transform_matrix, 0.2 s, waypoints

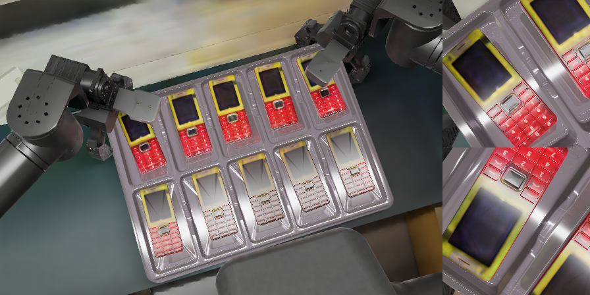R 444 -270 -3, -3 3 -100, 80 59 0, 108. L 429 186 34, -1 -2 -100, -84 55 -1, 108. Camera 157 47 1007, 17 -5 -98, -28 -96 0
right matrix: -0.593 0.804 -0.028 0.444 0.804 0.594 0.031 -0.270 0.042 -0.004 -0.999 -0.003; gripper: 0.108
left matrix: -0.548 -0.837 -0.008 0.429 -0.836 0.548 -0.022 0.186 0.023 -0.005 -1.000 0.034; gripper: 0.108

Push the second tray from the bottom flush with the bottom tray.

right matrix: -0.593 0.804 -0.028 0.444 0.804 0.594 0.031 -0.270 0.041 -0.005 -0.999 -0.003
left matrix: -0.549 -0.836 -0.007 0.427 -0.835 0.549 -0.023 0.189 0.024 -0.007 -1.000 0.037
